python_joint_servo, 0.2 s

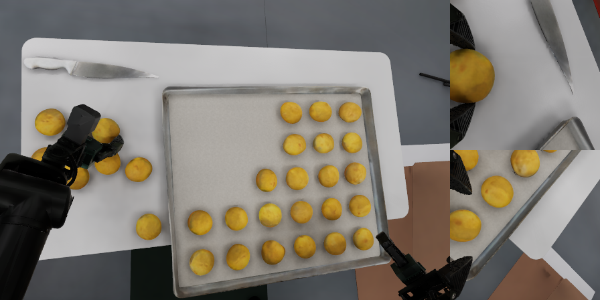R joints 49 -44 -30 -136 -105 24 -70, 267 -459 123, 35 -35 -87, -71 -71 0, 83. L joints -56 44 -72 -57 55 30 -19, 602 332 10, 49 -27 -83, -49 -87 0, 70. Camera 449 196 857, 11 -23 -97, -2 -97 23
right.servo_j([0.856, -0.771, -0.526, -2.367, -1.834, 0.423, -1.226])
right.gripper.move(0.083)
left.servo_j([-0.983, 0.777, -1.249, -0.994, 0.956, 0.520, -0.330])
left.gripper.move(0.070)

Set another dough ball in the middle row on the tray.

left.servo_j([-0.994, 0.809, -1.242, -1.055, 0.972, 0.560, -0.313])
left.gripper.move(0.068)
